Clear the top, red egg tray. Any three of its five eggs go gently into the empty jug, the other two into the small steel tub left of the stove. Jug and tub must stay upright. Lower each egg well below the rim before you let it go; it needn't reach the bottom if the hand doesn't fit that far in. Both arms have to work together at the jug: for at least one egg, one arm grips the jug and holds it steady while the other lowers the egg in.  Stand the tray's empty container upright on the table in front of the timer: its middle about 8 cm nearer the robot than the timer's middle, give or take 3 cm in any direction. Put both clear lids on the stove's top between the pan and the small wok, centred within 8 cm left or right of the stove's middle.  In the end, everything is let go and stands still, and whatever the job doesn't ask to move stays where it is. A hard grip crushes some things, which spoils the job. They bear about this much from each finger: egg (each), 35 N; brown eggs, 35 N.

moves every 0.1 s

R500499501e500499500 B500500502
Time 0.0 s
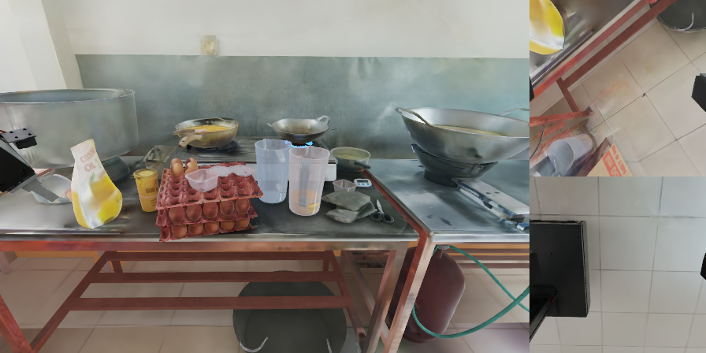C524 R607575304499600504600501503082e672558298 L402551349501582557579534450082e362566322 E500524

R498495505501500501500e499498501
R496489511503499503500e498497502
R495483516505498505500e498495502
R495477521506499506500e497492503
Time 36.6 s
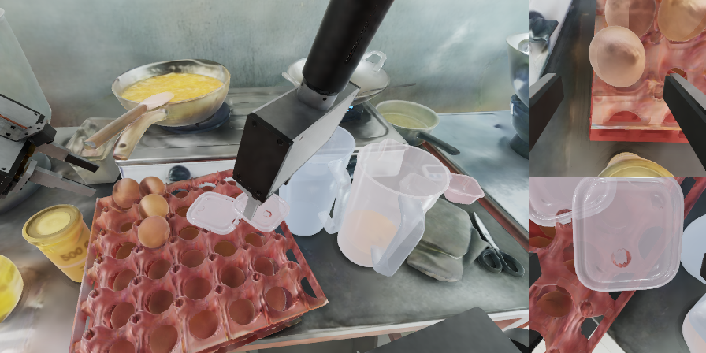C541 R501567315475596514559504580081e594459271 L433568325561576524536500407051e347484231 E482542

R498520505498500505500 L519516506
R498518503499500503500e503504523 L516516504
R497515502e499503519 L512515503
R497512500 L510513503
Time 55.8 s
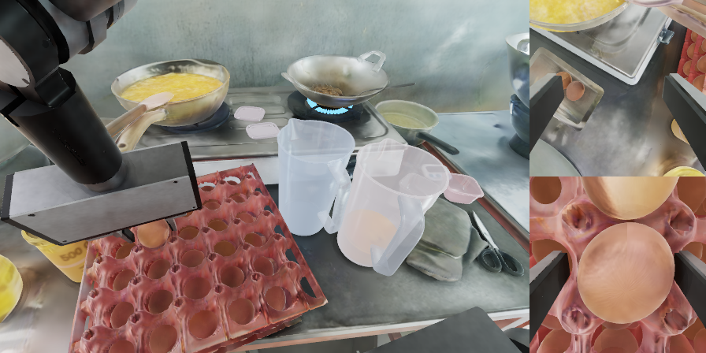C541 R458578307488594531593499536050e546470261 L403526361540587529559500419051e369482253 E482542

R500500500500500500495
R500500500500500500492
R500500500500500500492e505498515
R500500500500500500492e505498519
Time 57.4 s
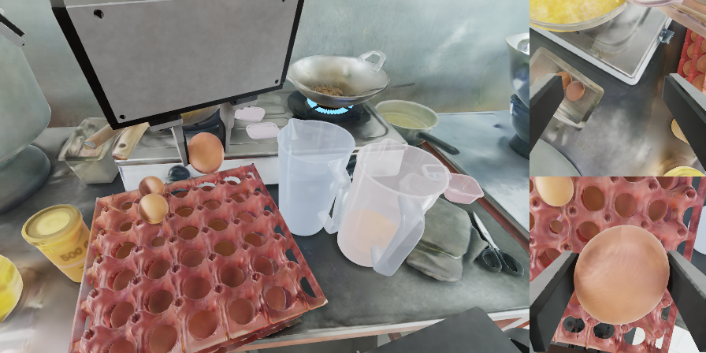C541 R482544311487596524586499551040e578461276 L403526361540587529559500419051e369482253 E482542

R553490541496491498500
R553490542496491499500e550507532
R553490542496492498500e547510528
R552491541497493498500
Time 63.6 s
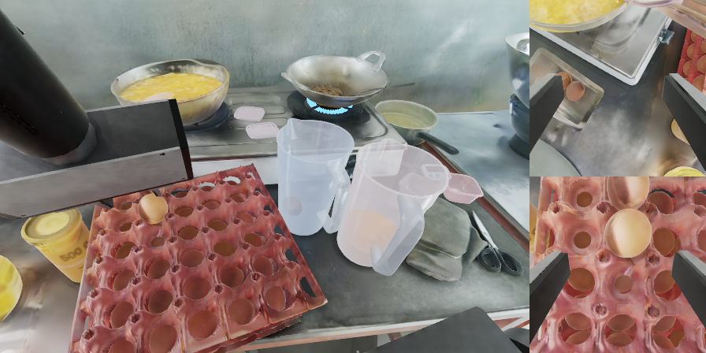C541 R457561309480585549593500537052e554467252 L403526361540587529559500419051e369482253 E482542

R497515507
R499507503e497501510
R500502500e500499509
hold
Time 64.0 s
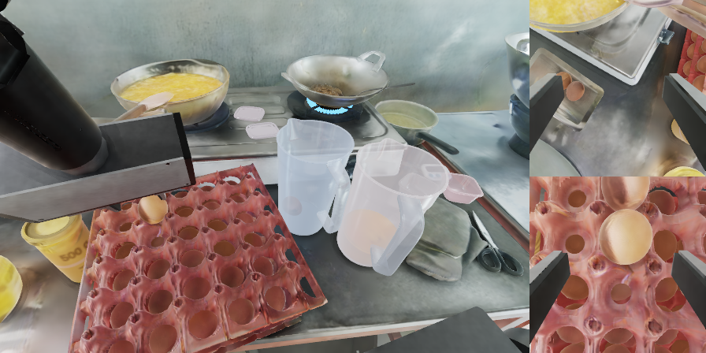C541 R457564310481585550593499537052e552467255 L403526361540587529559500419051e369482253 E482542

hold
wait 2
R500507505
R499513509
R498517510
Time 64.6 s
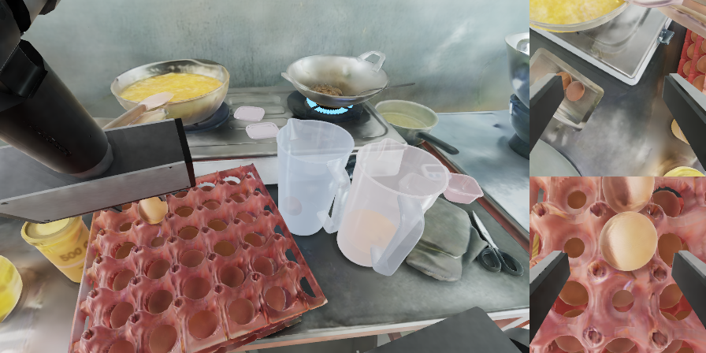C541 R456567312480585549593500537052e551468257 L403526361540587529559500419051e369482253 E482542

R498520512
R498519511e492504519
R498516509e493503521
R497514506
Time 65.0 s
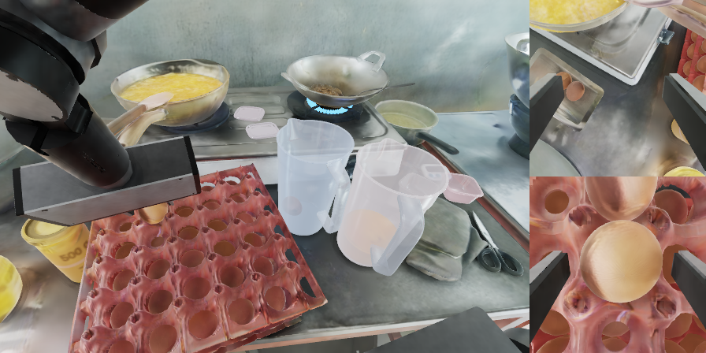C541 R455575317481585549593500537052e547469263 L403526361540587529559500419051e369482253 E482542

R498512505
R499506503
R500502501e500501507
Re501500507
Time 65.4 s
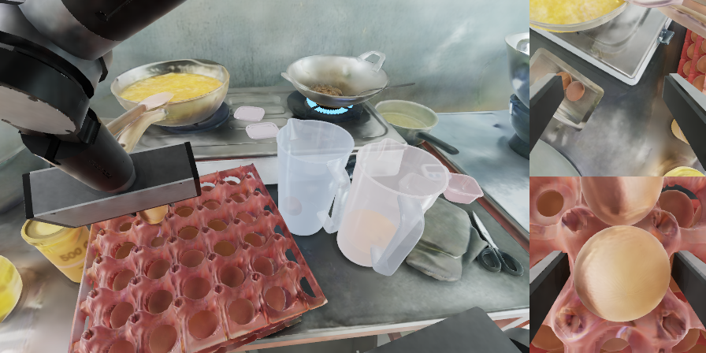C541 R455577319481585550593499537052e546470265 L403526361540587529559500419051e369482253 E482542

hold
hold
hold
R500500500500501500495
R500500500500501500495
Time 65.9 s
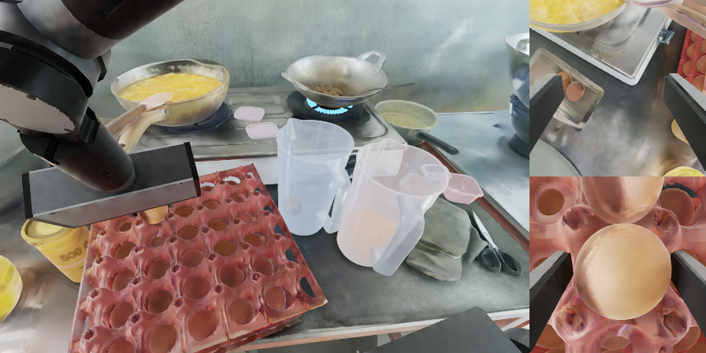C541 R455577318481585549593500536048e546470266 L403526361540587529559500419051e369482253 E482542

R500500500500500500492
R500500500500500500492e503500513
R500500500500500500492e503500516
R499500499499500500492
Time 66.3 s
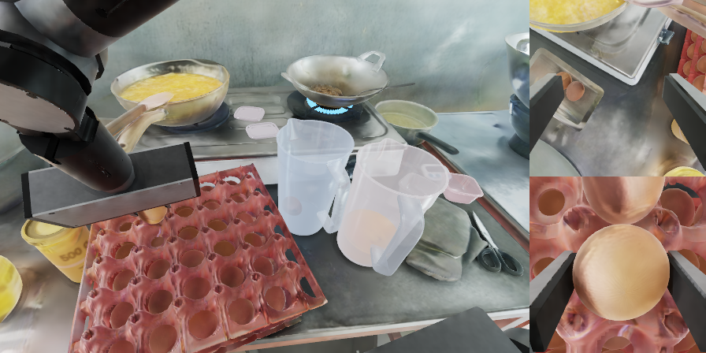C541 R454577318481585549593500536041e547470268 L403526361540587529559500419051e369482253 E482542

R501493498500500500495
R503486496501500500495
R504475490500500500506e516493509
R505467486e520492509
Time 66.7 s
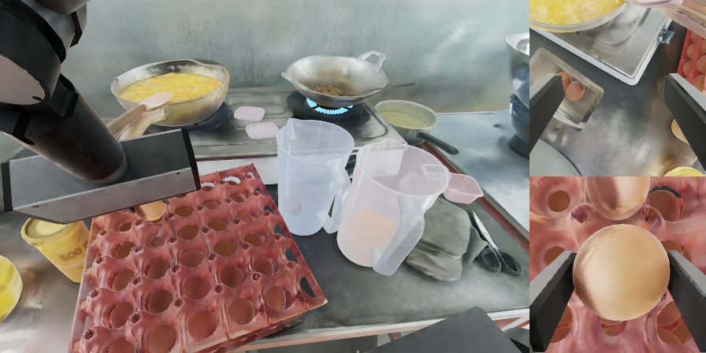C541 R456570315482585549593499536041e551468268 L403526361540587529559500419051e369482253 E482542

R509455481
R514447477
R530454494497495499500
R546465513494492497500
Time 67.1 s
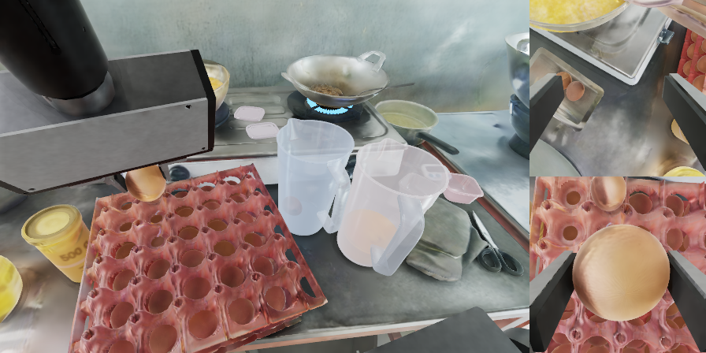C541 R466551308481587545591498542041e567463271 L403526361540587529559500419051e369482253 E482542

R553475526492492496500
R554484533492491496500
R555487536491491496500
R555487536491491495500
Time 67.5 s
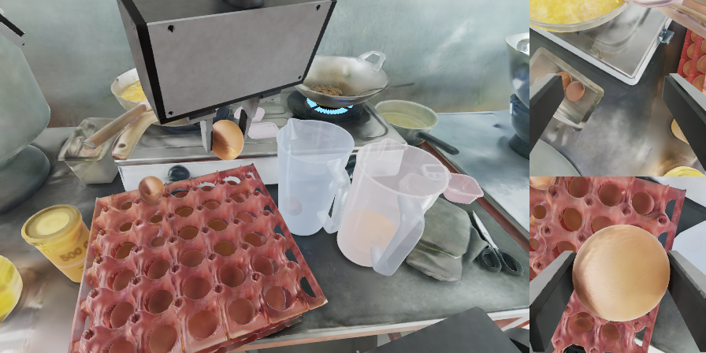C541 R490544320483594530582497556041e591463290 L403526361540587529559500419051e369482253 E482542

R555488536492492495500e549514535
R556488537492492496500e546516529
R554489537492492495500
R552490534493492495500
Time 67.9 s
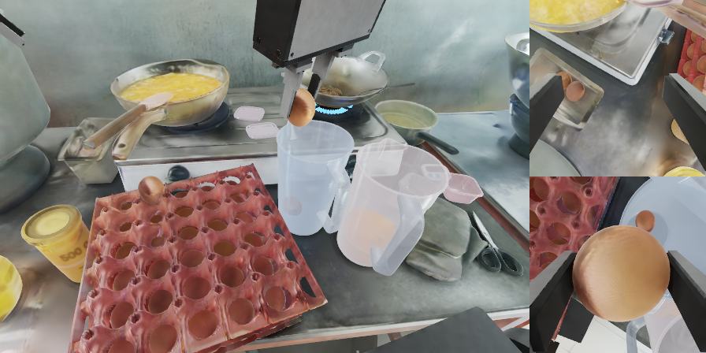C541 R513539333487598515572499569041e609469302 L403526361540587529559500419051e369482253 E482542

R541502530495495497500
R530512525496498498500
R517515516498499498500
R506516510
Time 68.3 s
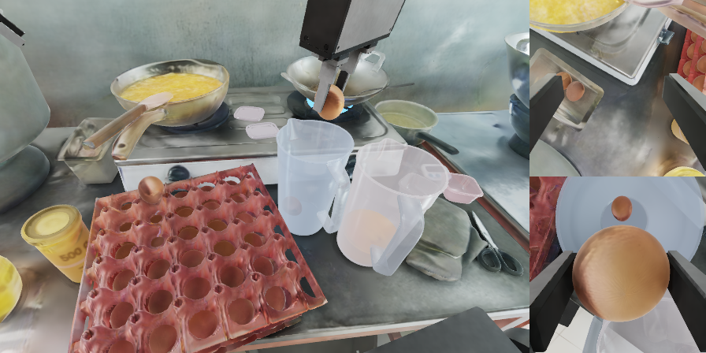C541 R523542340489599509568501573041e616475308 L403526361540587529559500419051e369482253 E482542

R504510507e500502503
R504504506e499500501
R504502506
R504502506
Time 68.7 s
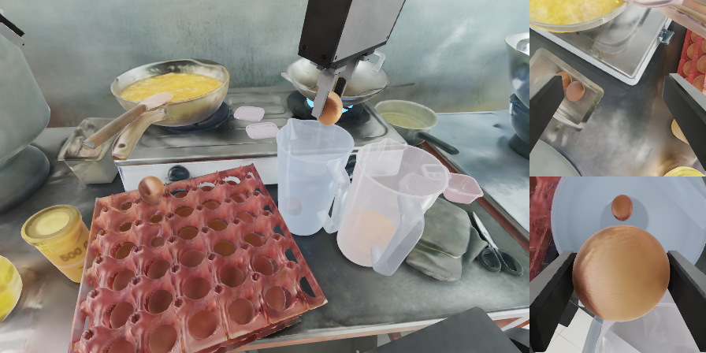C541 R523544340489599509568501573041e616475308 L403526361540587529559500419051e369482253 E482542

R503502506
R503502506
R502501504
R502501502
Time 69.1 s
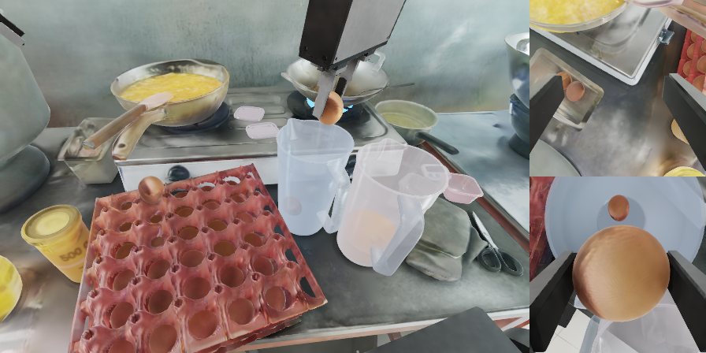C541 R524544341490599510569500573041e616475308 L403526361540587529559500419051e369482253 E482542

hold
hold
hold
R499507501
R498514502
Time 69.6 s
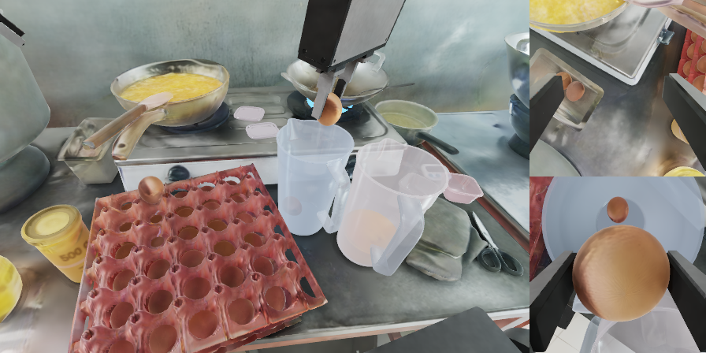C541 R523546342489599510569500573041e616475309 L403526361540587529559500419051e369482253 E482542

R498526503
R497535503
R497539503
R497541503
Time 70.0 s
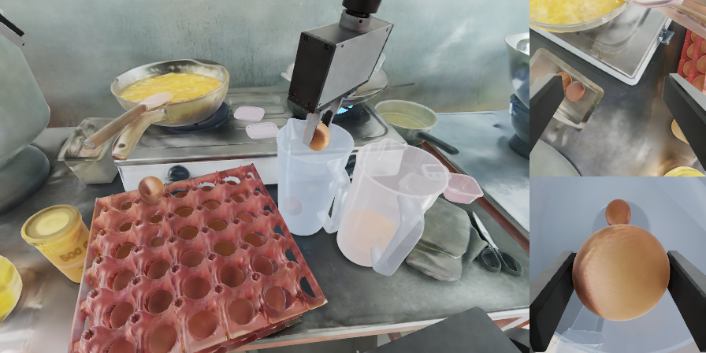C541 R521561343489599510569500573041e615478314 L403526361540587529559500419051e369482253 E482542

R498536502
R499531502
R499525502
R499520501e494501504
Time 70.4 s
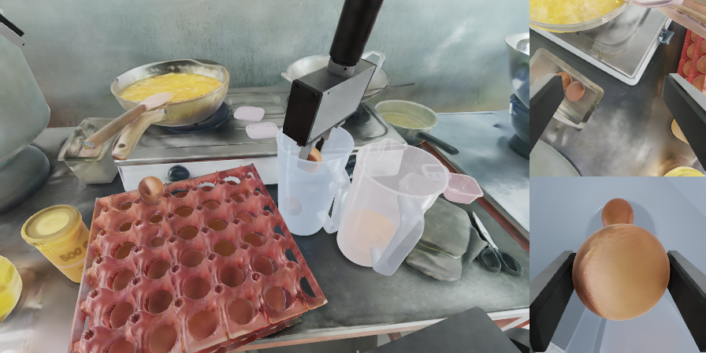C541 R521572344489599510569500573041e614480318 L403526361540587529559500419051e369482253 E482542

R499516501e494501503
R499513501
R499507501
hold
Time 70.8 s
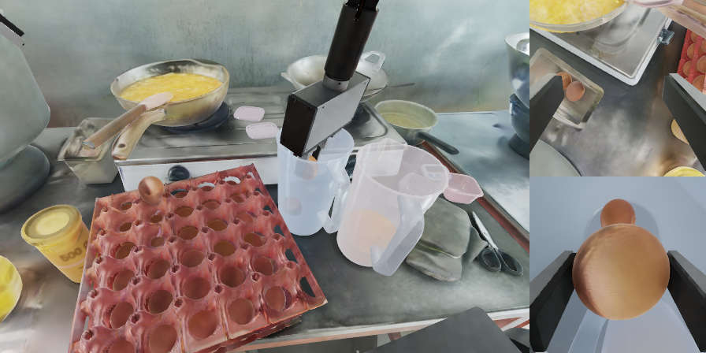C541 R520577345489599510569500573041e612481319 L403526361540587529559500419051e369482253 E482542

hold
hold
R501500500500500500514
R500500500500500500510
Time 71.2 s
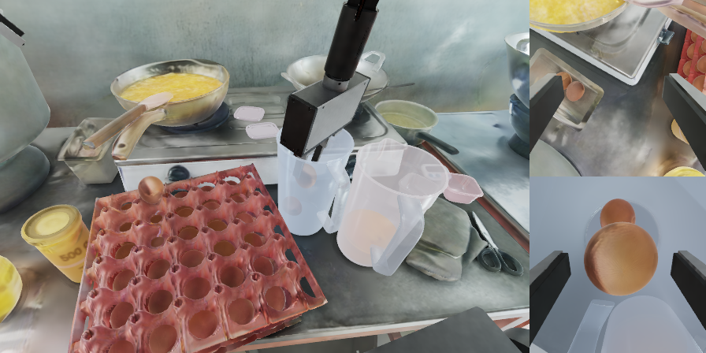C541 R520577345489599510569500573051e612481319 L403526361540587529559500419051e369482253 E482542

hold
hold
R501492499
R502484498
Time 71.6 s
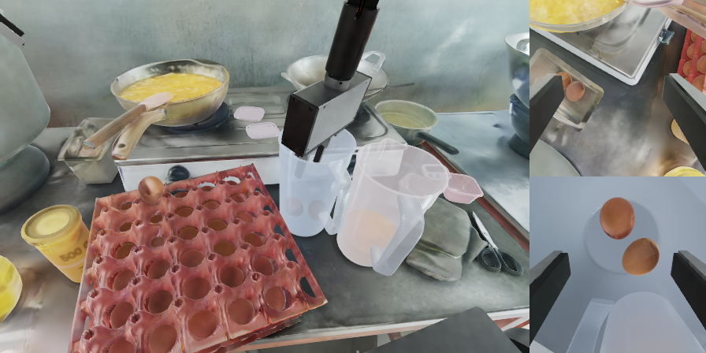C541 R521577344490599509569500572051e612480319 L403526361540587529559500419051e369482253 E482542

R503468497
R504454496
R500444496501498502500
R496439495501496503500
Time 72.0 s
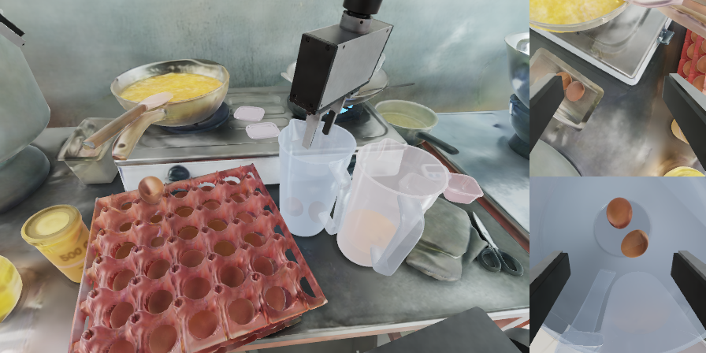C541 R522559343490599509568500573051e615477313 L403526361540587529559500419051e369482253 E482542

R473463494502484509500
R453488493503474515500
R451501491502472515500
R450505492503471516500
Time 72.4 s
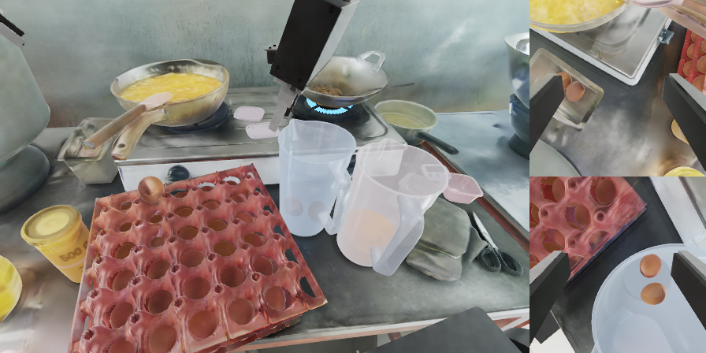C541 R502549339465594505533507594051e616483319 L403526361540587529559500419051e369482253 E482542

R451506492503471516500
R451506492502472515500e488526531
R450508492501472515500e481528533
R449509492502471515500
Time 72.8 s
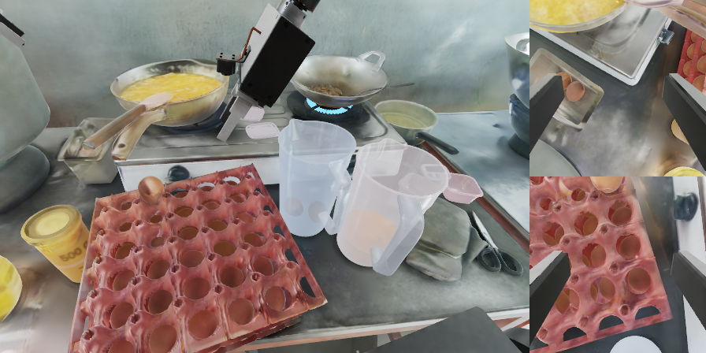C541 R483550336447584491492506600051e612493332 L403526361540587529559500419051e369482253 E482542

R449518490502477512500
R450526487501483510500
R462528487500490505500
R473528489499496501500
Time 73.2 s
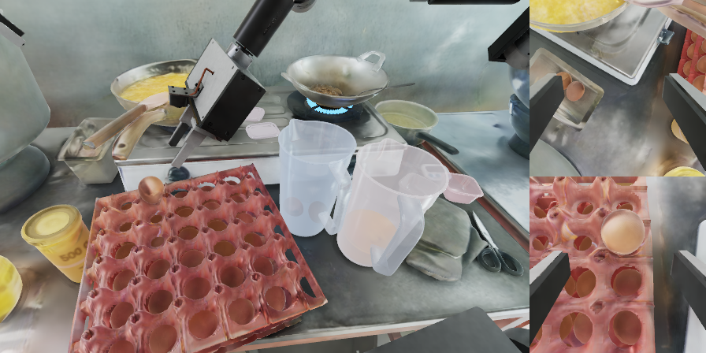C541 R462561331439576477465500594051e597506344 L403526361540587529559500419051e369482253 E482542

R482520492
R489514495
R495507498
R499502499e499496498
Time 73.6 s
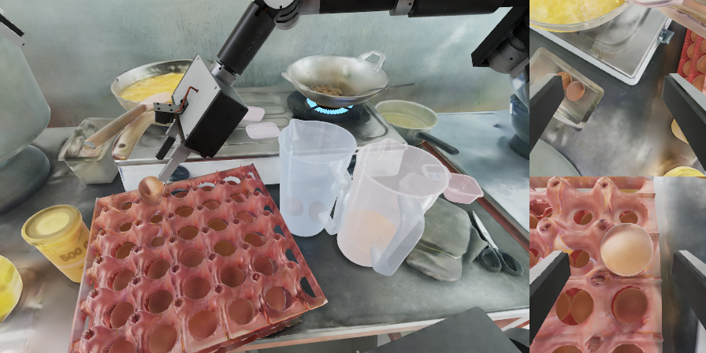C541 R457565330439575476464500593051e593507345 L403526361540587529559500419051e369482253 E482542

Re500495497
hold
hold
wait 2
R497506499
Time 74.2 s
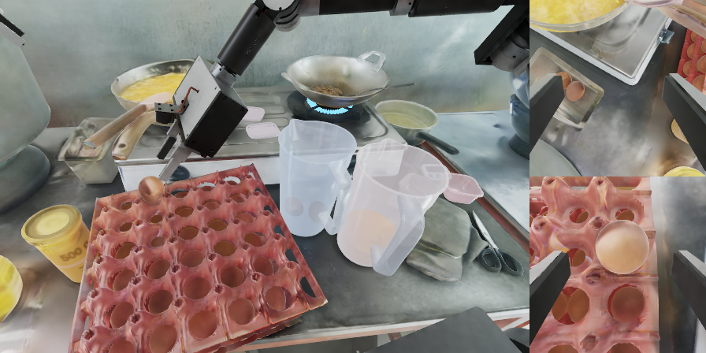C541 R457565330439575476464500593051e592507345 L403526361540587529559500419051e369482253 E482542

R493512498
R491516496
R489518495
R489516495
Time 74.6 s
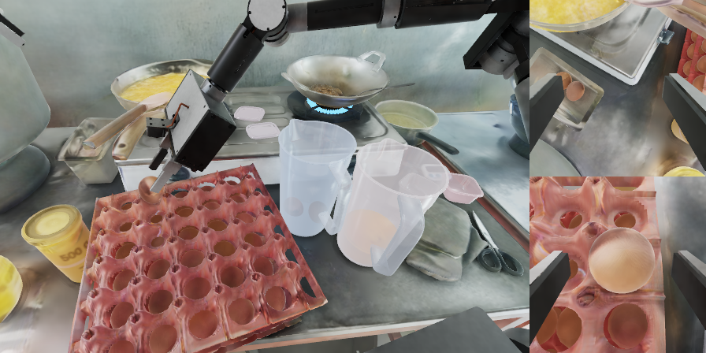C541 R453571329438575476464500593051e588508345 L403526361540587529559500419051e369482253 E482542

R491514496
R492511496
R493510496e491495497
R496506498e495494496
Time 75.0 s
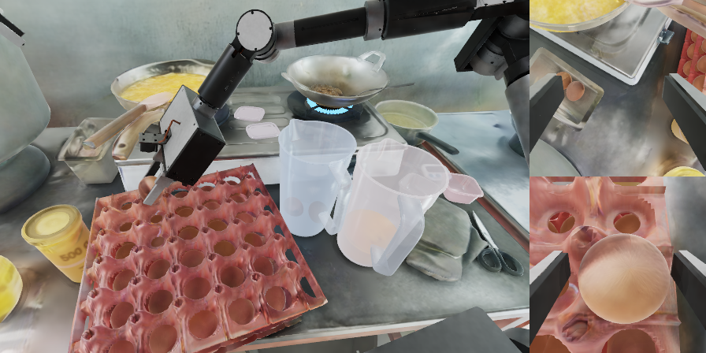C541 R449577327439575476464500593051e584509345 L403526361540587529559500419051e369482253 E482542

R500502501
hold
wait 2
R500500500500500500495 L500500500500500500495
R500500500500500500495 L499500500500500500495
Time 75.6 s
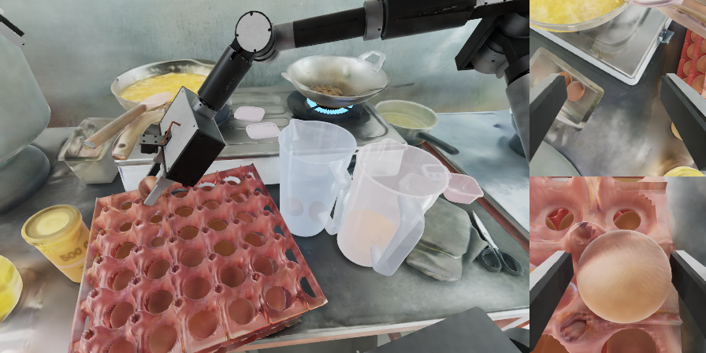C541 R449577327439575476464500593047e584508345 L403526361540587529559500419047e369482253 E482542

R500500499500500500492 L500500500500500500492
R500500500500500500492 L500500500500500500492
R500500500500500500492 L500500500500500500492
R500500500500500500495 L500500500500500500492
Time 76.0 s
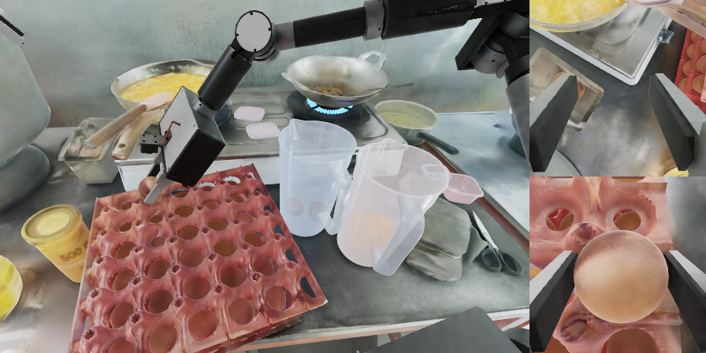C541 R449577327439576476464500593041e584507345 L403526361540587529559500419035e369482253 E482542

R502494501500500500495 L500500500500500500493
R505488502500500500506e506490495
R510480505e512487493 L507501498500499500500
R515474507 L515502497501498499500
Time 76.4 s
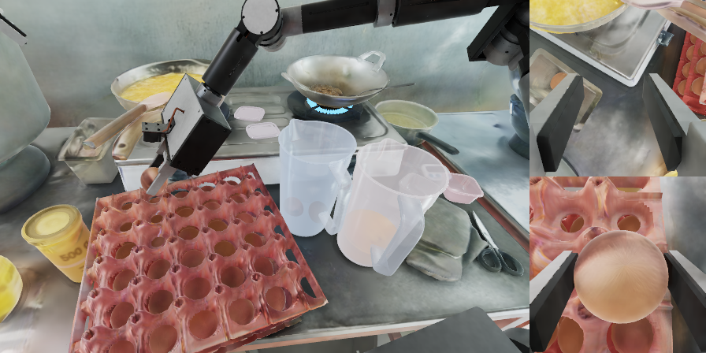C541 R452572328439576476464501593041e586505343 L404526361540587529559500420030e369481252 E482542

R524465510 L530502493503495497500
R532459513 L541503489504493496500
R539460516502496498500 L550503486504492496500
R544464517504493495500 L556504485505490496500
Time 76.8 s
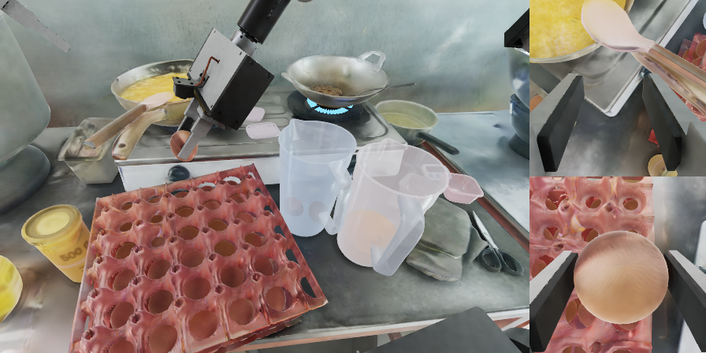C541 R468555333444578474459500591041e599500340 L425527357542581541569500428030e372474240 E482542

R548472518507490492500 L558505484505490496500
R552480517509486490500 L558505484505491495500
R552482517509485489500e506483486 L558505484506490495500
R553483518509484488500e502482485 L558505484505490496500
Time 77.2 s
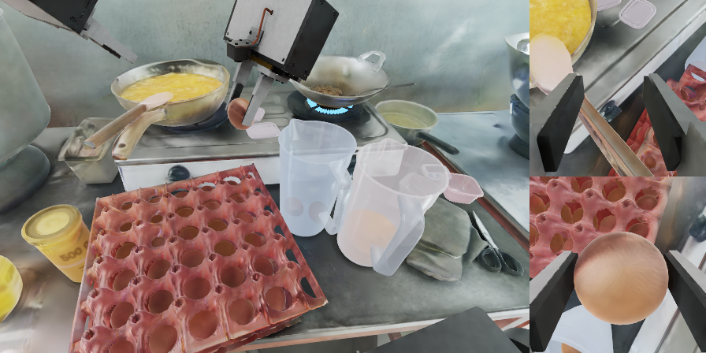C541 R489547339460588474442498581041e604495335 L447529351541574552579499439030e383466229 E482542

R553483518510484487500 L558505485505490497500
R553484517510485487500 L558506486506490496500
R550485516509486489500 L558506485506491496500
R546485515508487490500 L557506485505490496500
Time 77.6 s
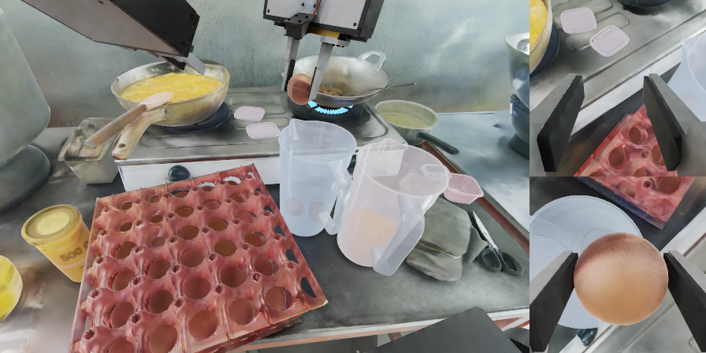C542 R515540347487597482422501562041e605489330 L476531345537565566589496454030e413461216 E482542

R535498510506490492500 L558506485505490496500
R524510506504493494500 L559507486506490497500
R513513501502496497500 L550518495505492498500
R503512499 L540530504504495499500e528511512
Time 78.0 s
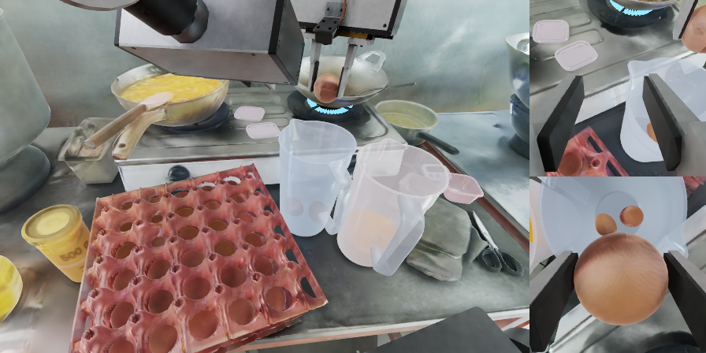C541 R524542350495599487417503555041e608489329 L499536341531558575594494466030e441466206 E482542

R501507499 L523534510
Re499497497 L518537512e486500544
Re499496497 L511532509e487501538
L508524507e489501530
